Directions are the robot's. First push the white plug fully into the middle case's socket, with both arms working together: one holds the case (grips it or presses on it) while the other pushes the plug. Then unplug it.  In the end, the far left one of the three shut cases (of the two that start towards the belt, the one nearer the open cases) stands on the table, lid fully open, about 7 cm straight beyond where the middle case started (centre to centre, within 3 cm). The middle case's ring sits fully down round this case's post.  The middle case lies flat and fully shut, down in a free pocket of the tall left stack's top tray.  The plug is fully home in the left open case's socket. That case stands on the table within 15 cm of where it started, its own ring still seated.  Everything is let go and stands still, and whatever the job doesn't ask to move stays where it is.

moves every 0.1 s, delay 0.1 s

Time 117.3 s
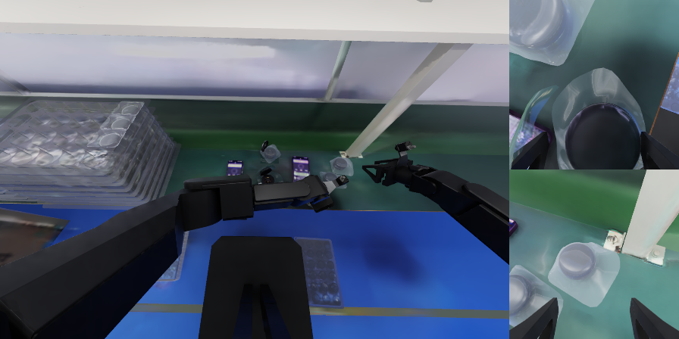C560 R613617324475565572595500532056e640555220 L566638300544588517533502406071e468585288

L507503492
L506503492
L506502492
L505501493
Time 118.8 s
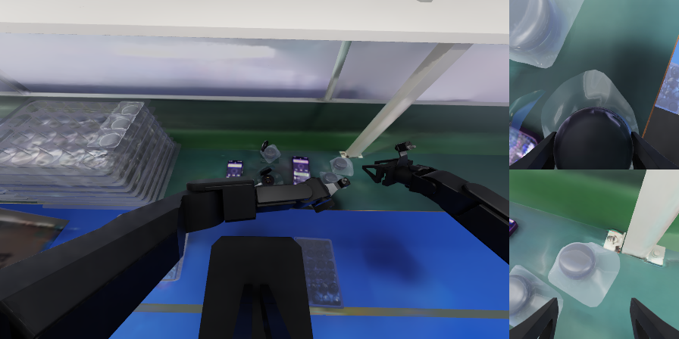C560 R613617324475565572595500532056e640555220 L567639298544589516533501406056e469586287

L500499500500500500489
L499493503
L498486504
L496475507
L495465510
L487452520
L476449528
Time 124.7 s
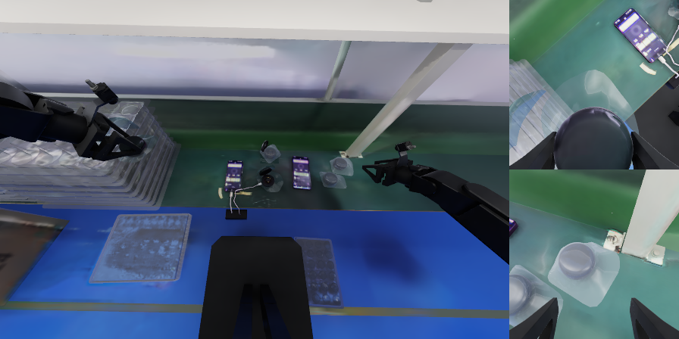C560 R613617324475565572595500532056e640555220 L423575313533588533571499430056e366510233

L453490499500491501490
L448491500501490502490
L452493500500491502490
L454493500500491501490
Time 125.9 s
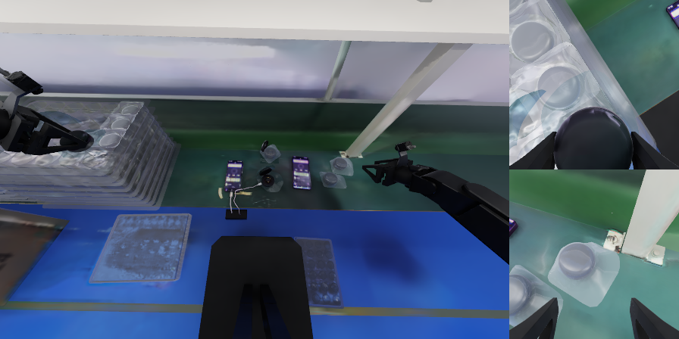C560 R613617324475565572595500532056e640555220 L389572314526588539584500445056e367502225

L483505498500496501490e501492500
L485502497499497501490
L487497501501497501490
L490499501502498502490
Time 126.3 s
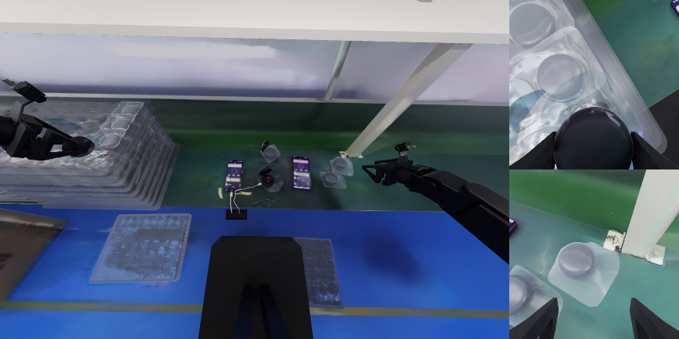C560 R613617324475565572595500532056e640555220 L386576313526589539585498448056e367501226

L494502500
L495502498
L496502498
L496502498
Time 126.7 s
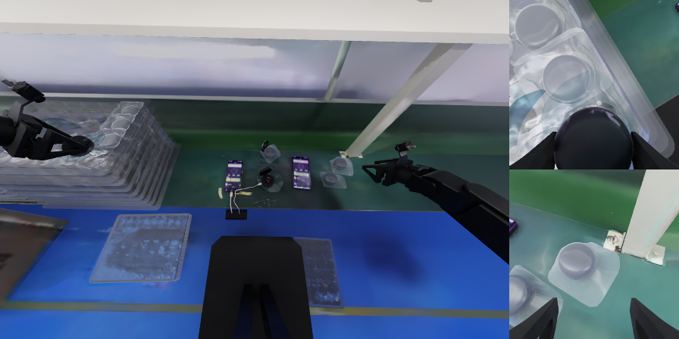C560 R613617324475565572595500532056e640555220 L386576314525588540585500448056e367501226

L496501498
L496499498
L496498499
L496498499
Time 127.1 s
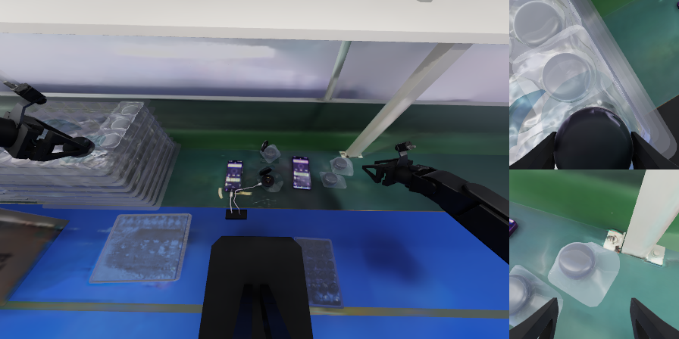C560 R613617324475565572595500532056e640555220 L385577314524588540586500448056e367501226

L496498499
L497498499
L497498499
L497499499
L497498499
L498498499
L498499499
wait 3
L502501500
L503503499
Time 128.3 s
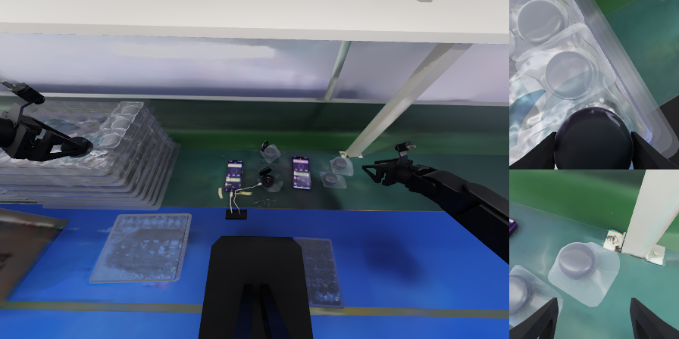C560 R613617324475565572595500532056e640555220 L385577314524588541586500449056e367501226

L506507498
L506509498
L508508498
L507508499
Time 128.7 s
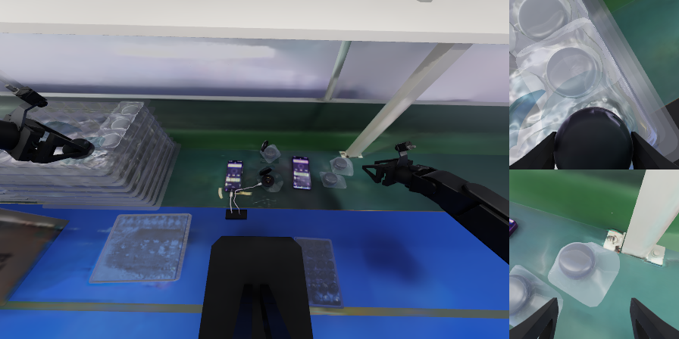C560 R613617324475565572595500532056e640555220 L384579313522588541587501450056e367501226

L507509500
L507510499
L506509500
L506508501
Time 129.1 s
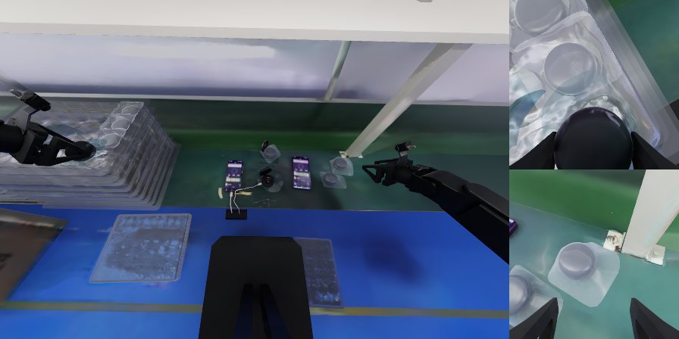C560 R613617324475565572595500532056e640555220 L384581313522588541587502450056e367501226

L507505501
L508504502
L508504502
L508504502
L508504502
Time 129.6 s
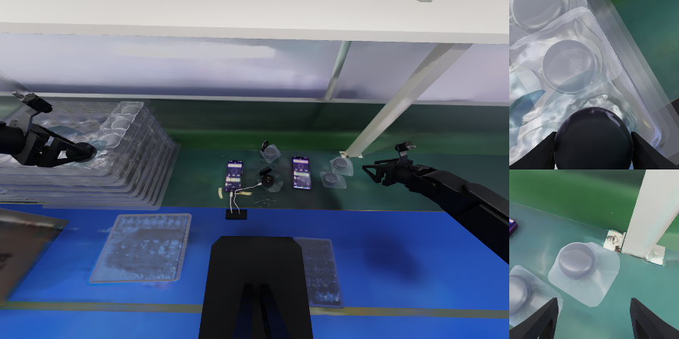C560 R613617324475565572595500532056e640555220 L384581313522588541586502450056e367501226

L506503501
L503502501
L502500501
hold
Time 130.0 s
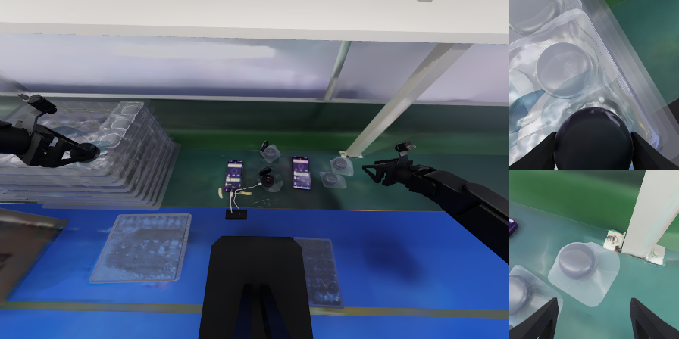C560 R613617324475565572595500532056e640555220 L385582313523588541586501449056e367502227

hold
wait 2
L502495501
L504491501
L505495501
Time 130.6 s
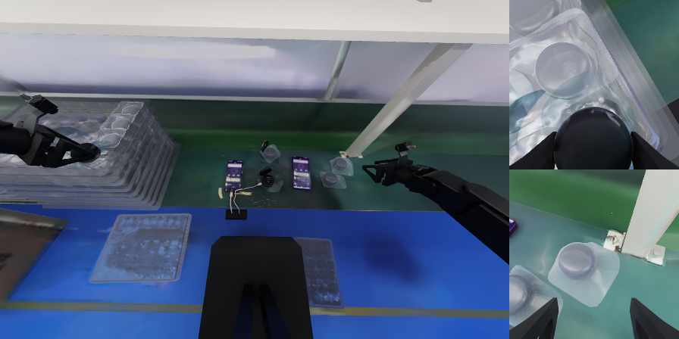C560 R613617324475565572595500532056e640555220 L385583313523589539586501449056e367502227

L504498502
L502502501
L502502500
L502501500
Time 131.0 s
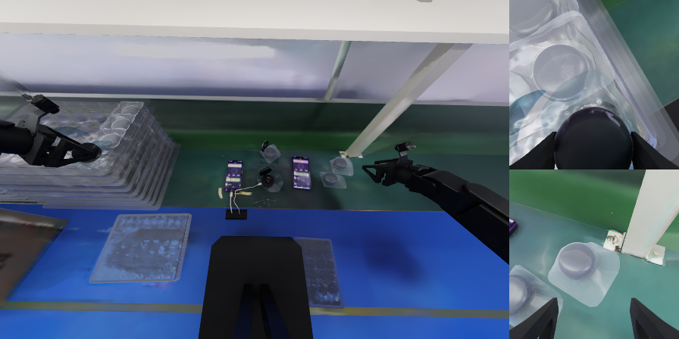C560 R613617324475565572595500532056e640555220 L386582313523588541586501449056e367502227

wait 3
L501501499
L500502499
L500503500
L499503500
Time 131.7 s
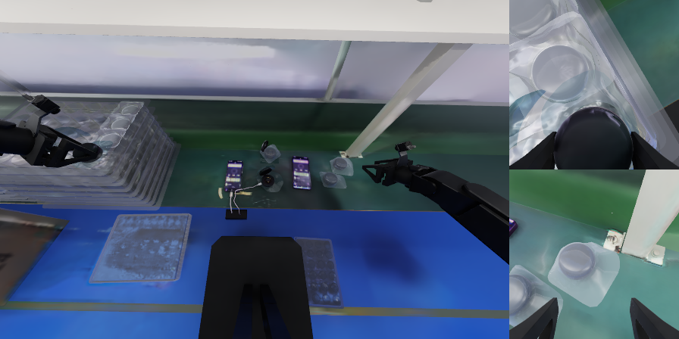C560 R613617324475565572595500532056e640555220 L386583313523588541586501449056e367502227

L498504500
L497504500
L498504500
L498504500
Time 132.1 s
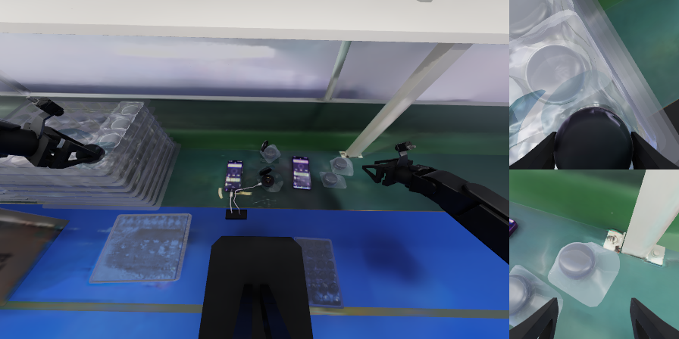C560 R613617324475565572595500532056e640555220 L387584313524588541586500448056e367503228

L497505500
L497506500
L497506500
L498505499
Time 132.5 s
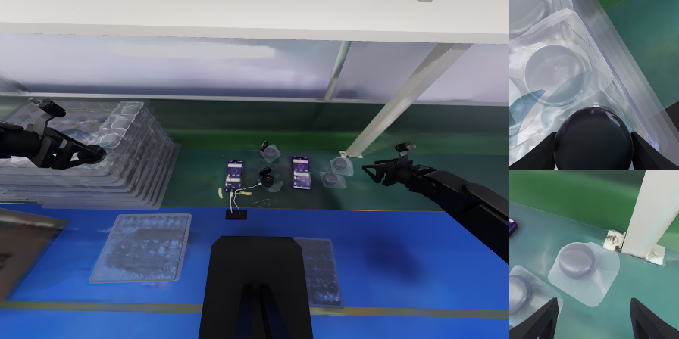C560 R613617324475565572595500532056e640555220 L387585314524588541586501448056e367503228

L498505499
L498505499
L498505499
L498504499
L499504499
L499504499
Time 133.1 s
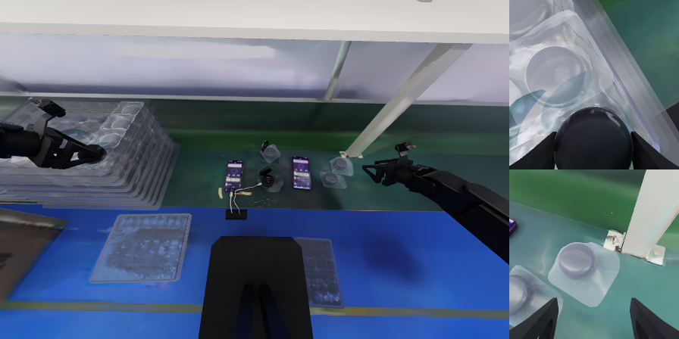C560 R613617324475565572595500533056e640555220 L387585314524588542586501448056e367503229

L499504499
L499504499
L499503499
L500500500500500500490 B500500500
L500500500
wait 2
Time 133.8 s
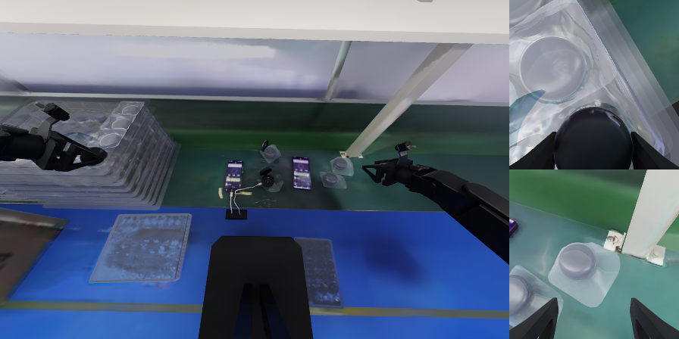C560 R613617324475565572595500532056e640555220 L386587313524588540586500449056e367504229

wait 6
L500501500
L500503500
L500503500500500500514
L500502499499499500506
L500502499
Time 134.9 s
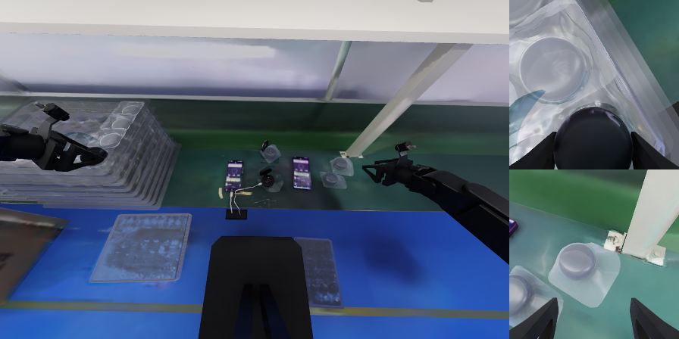C560 R613617324475565572595500532056e640555220 L387587313524588541586500448056e367504229

L501502499
L500502499
L500502499
L500502499
L501497499
L501493500
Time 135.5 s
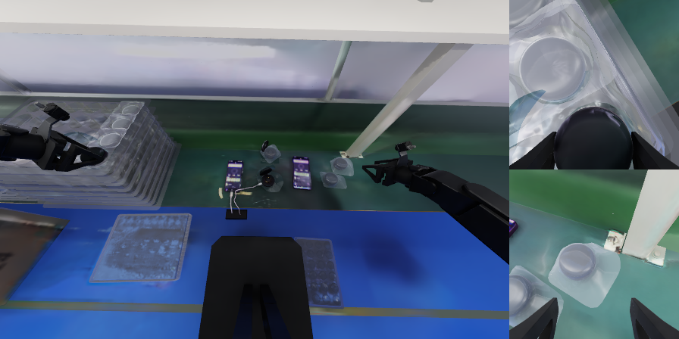C560 R613617324475565572595500532056e640555220 L387587313524588540586501448056e367504229

L500487499
L500482499
L494471493502500500508
L490461486503500500507
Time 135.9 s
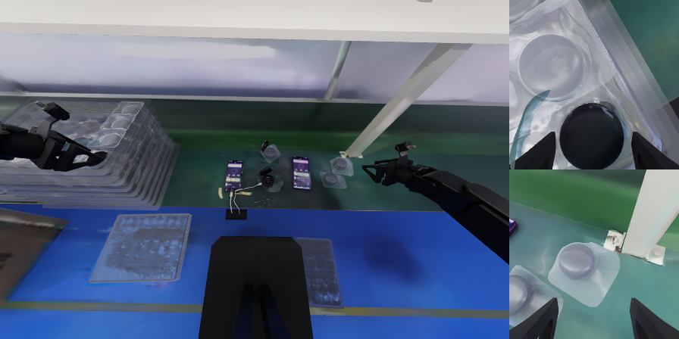C560 R613617324475565572595500532056e640555220 L387586311525589537585498448061e367502228

L485460485503499502507
L487464489503499502500
L495473495503500500500
L497477498504500500500
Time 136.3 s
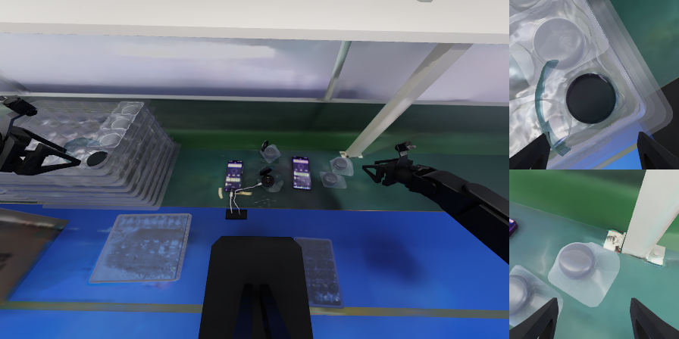C560 R613617324475565572595500532056e640555220 L383577305524590536586498448068e368496222

L497482500504499501500
L497484501503499501500
L499486502503500500500
L499486503503499500500
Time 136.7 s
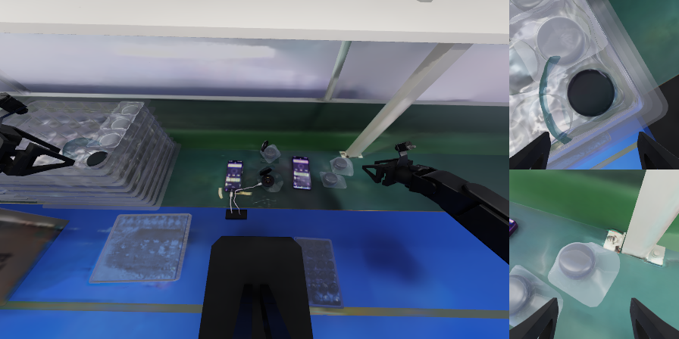C560 R613617324475565572595500532056e640555220 L382576304524590536585498448068e369494221

L498486503503499501500
L498486503504499501500
L499489502
L500494501
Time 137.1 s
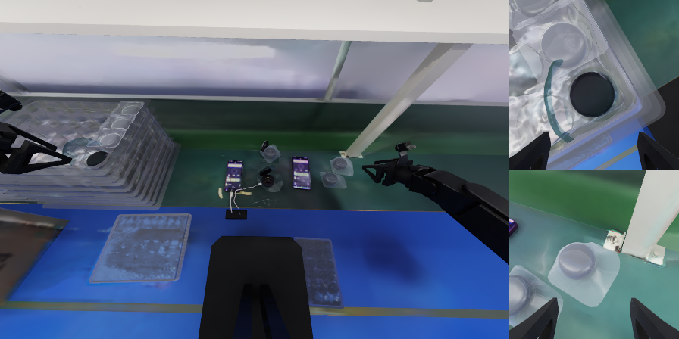C560 R613617324475565572595500532056e640555220 L382574305523589539586500449068e369494220

L501497501
L501498501
hold
hold
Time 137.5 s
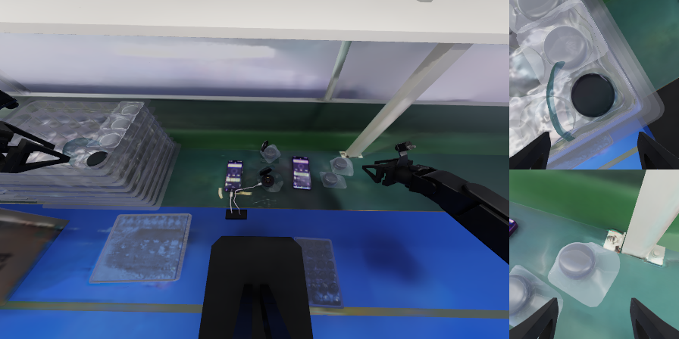C560 R613617324475565572595500532056e640555220 L382573305523589539586500449068e369493220

hold
hold
hold
hold
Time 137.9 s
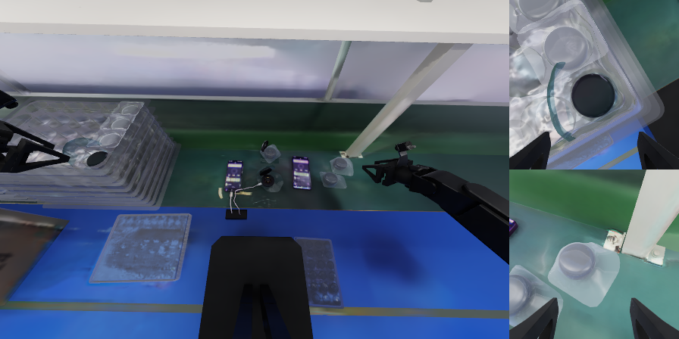C560 R613617324475565572595500532056e640555220 L382573305523589539586500449068e369493220

hold
hold
hold
hold
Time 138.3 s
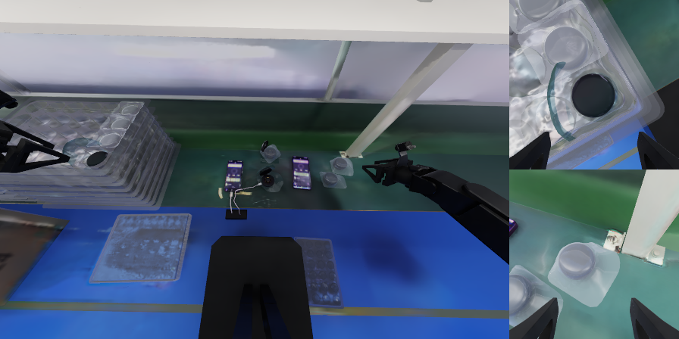C560 R613617324475565572595500532056e640555220 L382573305523589539586500449068e369493220

hold
hold
hold
hold
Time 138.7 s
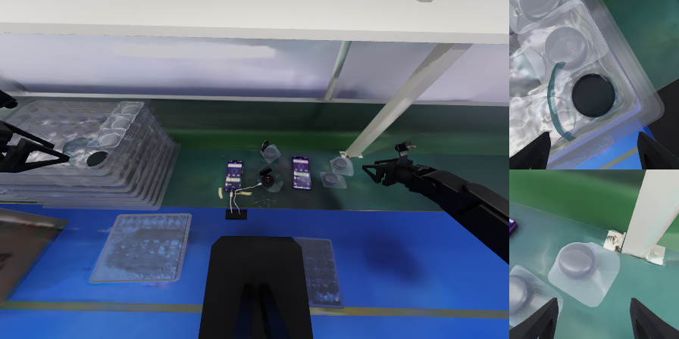C560 R613617324475565572595500532056e640555220 L382573305523589539586500449068e369493219

done
